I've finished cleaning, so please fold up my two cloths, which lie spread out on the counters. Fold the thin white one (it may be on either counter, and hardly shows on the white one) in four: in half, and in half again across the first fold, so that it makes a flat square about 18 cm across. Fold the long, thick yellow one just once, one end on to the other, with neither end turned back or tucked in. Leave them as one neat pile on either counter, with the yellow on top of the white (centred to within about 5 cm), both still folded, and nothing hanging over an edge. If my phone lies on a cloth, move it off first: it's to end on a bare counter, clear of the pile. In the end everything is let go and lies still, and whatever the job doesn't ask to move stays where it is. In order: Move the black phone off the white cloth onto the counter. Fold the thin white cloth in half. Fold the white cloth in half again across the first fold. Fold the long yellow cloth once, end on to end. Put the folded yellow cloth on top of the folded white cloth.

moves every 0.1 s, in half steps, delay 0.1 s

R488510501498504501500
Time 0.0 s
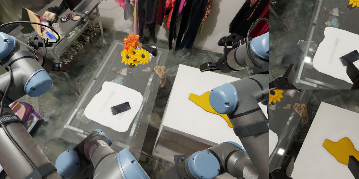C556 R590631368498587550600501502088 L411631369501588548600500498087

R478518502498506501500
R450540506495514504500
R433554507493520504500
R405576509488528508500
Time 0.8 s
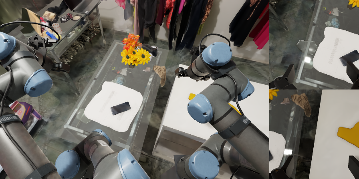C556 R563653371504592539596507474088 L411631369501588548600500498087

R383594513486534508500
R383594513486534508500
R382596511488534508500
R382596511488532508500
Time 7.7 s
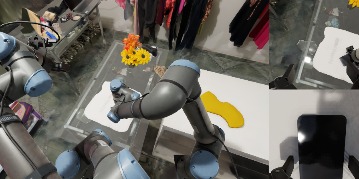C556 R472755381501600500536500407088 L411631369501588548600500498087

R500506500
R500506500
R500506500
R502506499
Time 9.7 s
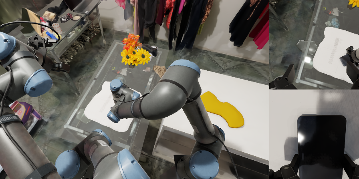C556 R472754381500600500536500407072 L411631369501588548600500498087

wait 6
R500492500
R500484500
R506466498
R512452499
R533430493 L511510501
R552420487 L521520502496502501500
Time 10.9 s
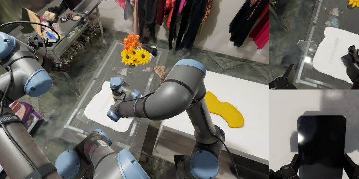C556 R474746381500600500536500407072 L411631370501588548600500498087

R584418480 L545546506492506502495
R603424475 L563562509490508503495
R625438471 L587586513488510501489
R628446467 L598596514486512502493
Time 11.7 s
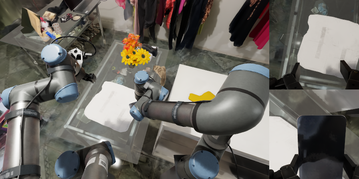C556 R516724371500600500536500407072 L441660374502594534599503486070

R641488464 L606604515484512502488
R642494466 L606606515484512502494
R642502466 L608606513484512502489
R642502466 L606606513485512504494
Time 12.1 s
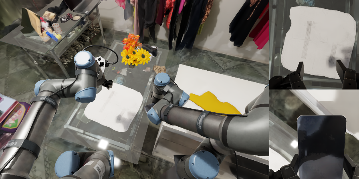C556 R541722364500600500536500407072 L460679377503597524598502478058

R641506464 L606604513485512504488
R643506463 L606604515485512504493
R632516466 L606602515486512502488
R622524469 L606604515486512502494
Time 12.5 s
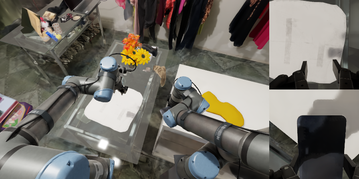C556 R567723358500600500536500407072 L479698379502599514595502470046

R595540477 L606604515484512502489
R577548480 L608604515485514504494
R548552486 L598604514487512504488
R533546491 L589606512488510503494
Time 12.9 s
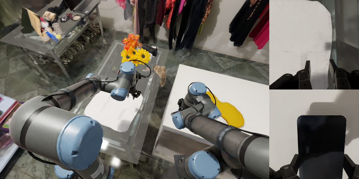C556 R582731355500600500536500407072 L498717382501600505593501463035

R513532496 L565610508490506501494
R505522496 L550612507492506500500
R501510498 L523602502
R501506498 L511592501
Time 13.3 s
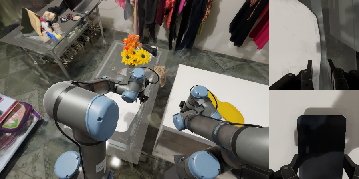C556 R583735354500600500536500407072 L508736383500600500591500459029

L502564499
L502546499
L502520499
L501510498
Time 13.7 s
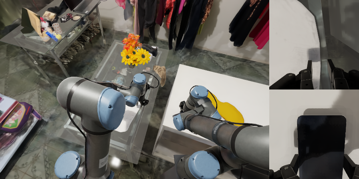C556 R584735354500600500536500407072 L508746383500600500591500459029

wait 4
R500502500
R500504500
R500506500
R500506500
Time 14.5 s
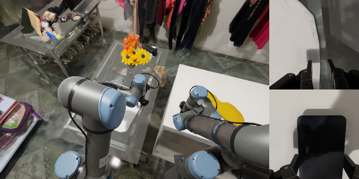C556 R584736354500600500536500407072 L508746383500600500591500459029

R500506500
R498504501
R500504500
R498504501
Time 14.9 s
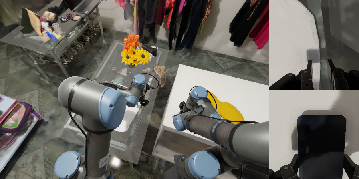C556 R584737354500600500536500407072 L508746383500600500591500459029

R500506500
R498506501
R500506500
R501504502
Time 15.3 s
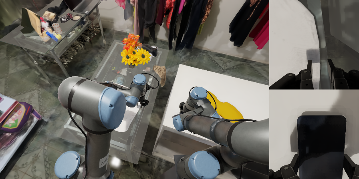C556 R584738354500600500536500407072 L508746383500600500591500459029

R501504502
R501504502
R498504501
R498504501
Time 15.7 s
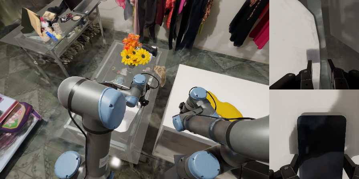C556 R584739354500600500536500407072 L508746383500600500591500459029

R498506501
R500506500
R500500500
hold
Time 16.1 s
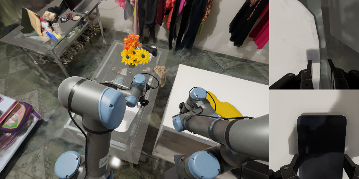C556 R584739354500600500536500407072 L508746383500600500591500459029

hold
R500498500
hold
R500498500500500500516
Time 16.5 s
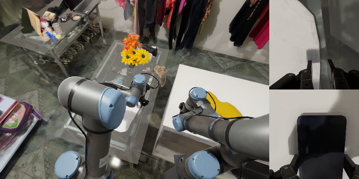C556 R584739354500600500536499407072 L508746383500600500591500459029

R499498502500500500516
R499498502500500500516
R499498502500500500512
hold
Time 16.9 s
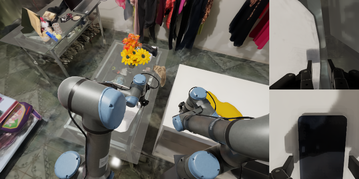C556 R584739354500600499536499407087 L508746383500600500591500459029

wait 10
L498502501
L498504501
L498506501
L498506501
L499506502
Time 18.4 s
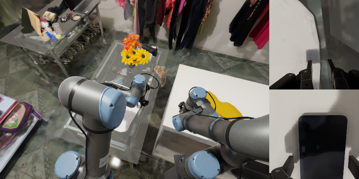C556 R583739354500600500536499407087 L508747383500600499591500459029

L499506502
L499504502
L499502502
L499504502
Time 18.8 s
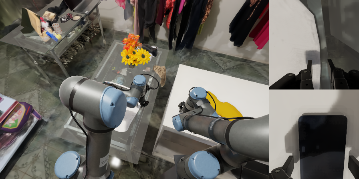C556 R583739354500600500536499407087 L508748383500600499591500459029

L499506502
L498506501
L496504501
L496504501502498501500
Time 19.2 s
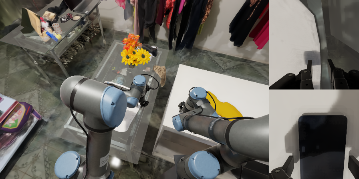C556 R583739354500600500536499407087 L508748383500600499591500459029

L497506503
L499506502
L500506500
L500504500
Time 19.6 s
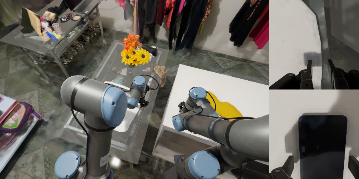C556 R583739354500600500536499407087 L507750383500600500592500460029

L500504500
L498504501
L499506502
L499506502
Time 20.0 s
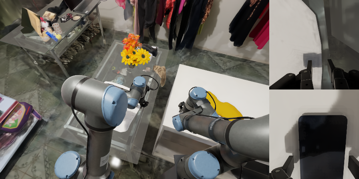C556 R583739354500600500536499407087 L507750383500600501592500460029

L499506502
L499504502
L499504502
L499504502
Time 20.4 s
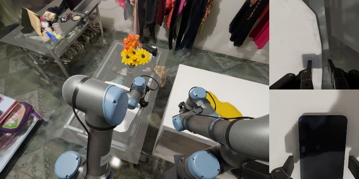C556 R583739354500600500536499407087 L507751383500600501592500460029

L498504501
L498504501
L498504501
L499506502
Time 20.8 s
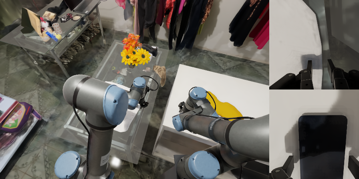C556 R583739354500600500536499407087 L507752383500600501592500460029

L499504502
L499504502
L500500500
hold
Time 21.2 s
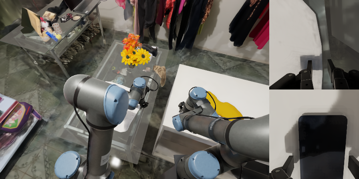C556 R583739354500600500536499407087 L507753383500600500592500460029

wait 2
L500498500500500500471
L500498500500500500471
L500498500500500500472
L500500500500500500487
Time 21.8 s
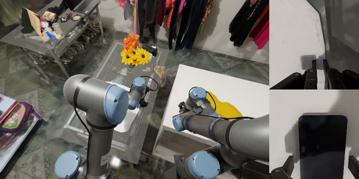C556 R583739354500600500536499407087 L507753383500600501592501460009

L500500500500500500492
L500500500500500500492
L500500500500500500492
hold
L498488501
L496476501
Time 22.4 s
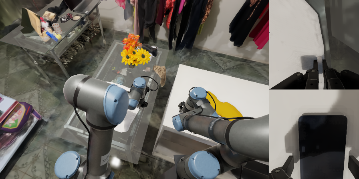C556 R583739354500600500536499407087 L507752383500600500592501460009

L490448503
L485428506
L472404512499498498492
L461394517
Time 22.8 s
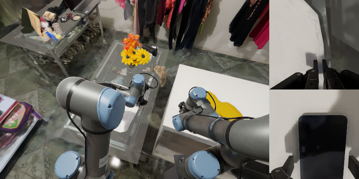C556 R583739354500600500536499407087 L505741383500600500592500460009

L441388525499496498492
L427390529499496498492
L410402534498494494492
L400414537498494492492
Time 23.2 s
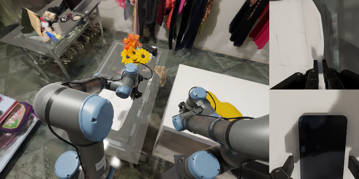C556 R583739354500600500536499407087 L493722388501600499593499462009

L389434540497494490492
L384446544497494490492
R500490500 L378468545497494488492
R500478500 L374482547497492488492
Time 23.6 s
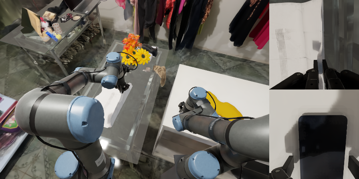C556 R584739354500600499536499407087 L472712395507600497594492466009

R494456502502494501500 L373506545495492489492
R487442506502486501500 L376520546495494489492
R468432513507466502488 L381546542495494489492
R453430518507450502488 L387558541497494488492
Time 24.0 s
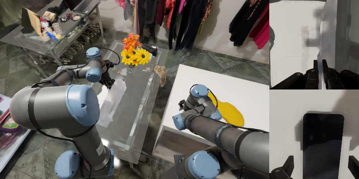C556 R581729355500600501543501410087 L449715403515599494594484470009

R432436524511428503474 L398580537495494489492
R421442529513418502485 L406590535495496489492
R411450532515410502472 L425604528495496491492
R409452530515410502485 L438608522497496490492
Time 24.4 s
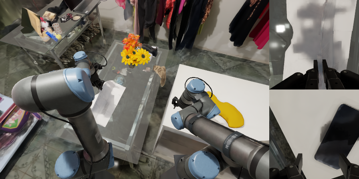C556 R568719360496600508580508441061 L432730409521597492594477474009

R402460528518410503473 L461602515498498494492
R395468524520412505486 L472594510
R381482522527412507474 L485564506
R374490517529414508486 L490548503
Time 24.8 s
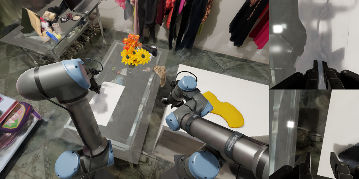C556 R549712365486598516599515495034 L426747412524597491594475475009

R366500513534414509474 L496520501
R366502511534416509486 L498510501
R362510506537418514480 L498500501499498498527
R362514504538420518492 L498500501499498498527
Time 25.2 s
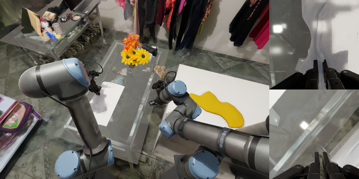C556 R524712367469592525586516549007 L426750412524597491594475475009

R358526499543424525493 L496490501498492501527
R356532498546428530500 L496480501499484502516
R360540498542438532500 L498460509498464507500
R365544501539444528500 L502448514496450509500
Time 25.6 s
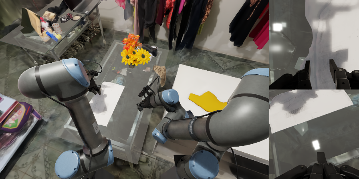C556 R498717367440575528552509585000 L425747412524597492596475485036

R376550511529460521500 L514442534496434514500
R384558515521472515500 L527444544496426514500
R396562523508488506500 L545456564496420514494
R402568528502494501500 L554466574494418514494
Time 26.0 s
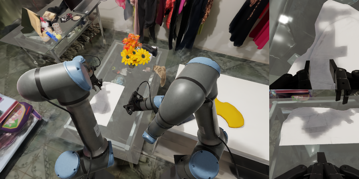C556 R476726370428564525533500594000 L429737419517598499594484529035

R407568533 L563474582494418514491
R407570533 L564478577494420514500
R415566531 L563480575494422514494
R424566526 L563484575494422514500
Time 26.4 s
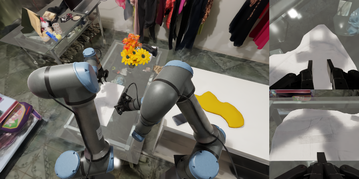C556 R460738376427564525532500595000 L441733433508600501569493572026

R447556519 L552506564495434512495
R462548513 L544528552496446509500
R485532506 L525554530497468505500
R492520502 L518562518497480505500
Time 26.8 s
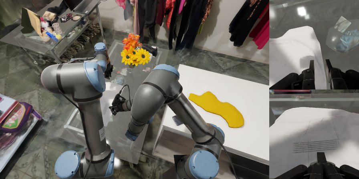C556 R452746379428564525532500595000 L449736444501600500539499592021

R502510499 L505558505499494502500
R500506500 L503544503
L500522500
L500512500
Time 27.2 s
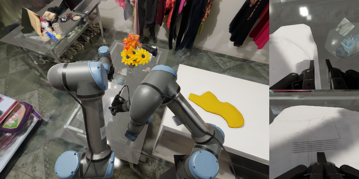C556 R452747379428564525532500595000 L450744444500600500537500593021

hold
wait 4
L498502501
hold
L498504499
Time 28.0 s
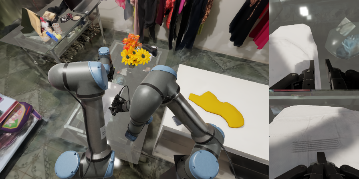C556 R452748379428565525533500595000 L449745444500600500537500593021

L498506499500498500500
L498506499
L496506499
L498506499
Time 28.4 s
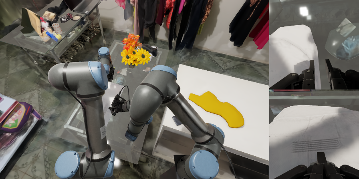C556 R452748379428565525533500595000 L449746444500600500536500593021

L498506499
L498506499
L498506499500498500500
L496506499
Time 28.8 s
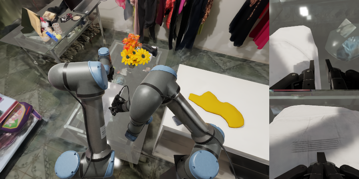C556 R452748379428565525533500595000 L448746444500600500536500593021

L498506499
L498506499
L498506499
L498506499500498500500
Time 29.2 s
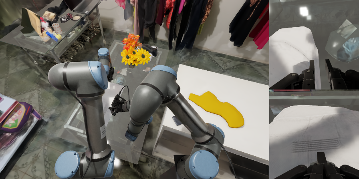C556 R452748379428565525533500595000 L448747444500600500535500594021

L497506497
L497506497
L495506497
L496506499
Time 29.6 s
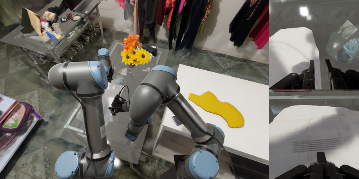C556 R452748379428565525533500595000 L447748444500600500534500594021

L498506499499498498500
L498506499
L498506499
L498506499
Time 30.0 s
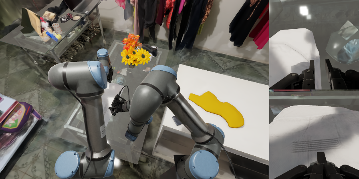C556 R452748379428565525533500595000 L447749444501600500534500594021

L498506499
L498506499
L498506499500498500500
L498506499
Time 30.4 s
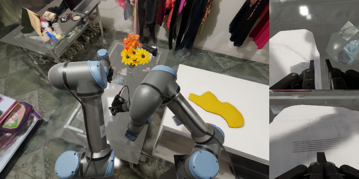C556 R452748379428565525533500595000 L447750444501600500533500594021

L498506499
L498506499
L497506497
L495506497498498501500
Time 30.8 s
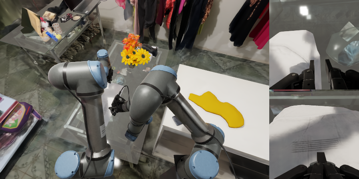C556 R452748379428565525533500595000 L446750444501600500533499594021

L495506497
L496506499
L498506499
L498506501
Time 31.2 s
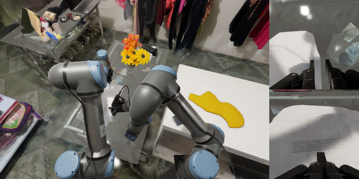C556 R452748379428565525533500595000 L446751444501600500532500595021

L498504501
L498506499
L498504499
L499506498
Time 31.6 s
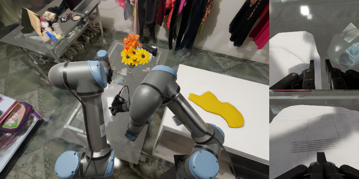C556 R452748379428565525533500595000 L445752444501600500532500595021

L499506498
L499506498
L500500500
hold
